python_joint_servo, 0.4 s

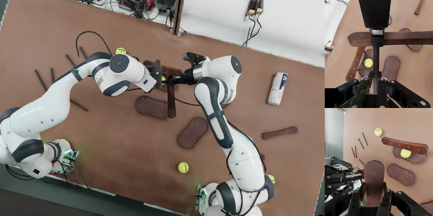R joints 17 24 12 -76 36 104 2, 559 -61 415, -22 61 -76, 24 -72 -65, 41. L joints -22 21 -24 -81 0 116 30, 537 30 387, 7 -29 -95, -96 -29 2, 14. Camera 367 -64 1436, 6 1 -100, 28 -96 1
right.servo_j([0.300, 0.412, 0.205, -1.324, 0.631, 1.821, 0.037])
right.gripper.move(0.041)
left.servo_j([-0.377, 0.373, -0.420, -1.416, -0.008, 2.026, 0.531])
left.gripper.move(0.014)

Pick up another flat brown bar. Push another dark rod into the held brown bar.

right.servo_j([0.300, 0.412, 0.205, -1.324, 0.631, 1.822, 0.037])
right.gripper.move(0.001)
left.servo_j([-0.390, 0.407, -0.415, -1.347, 0.007, 1.993, 0.520])
left.gripper.move(0.000)
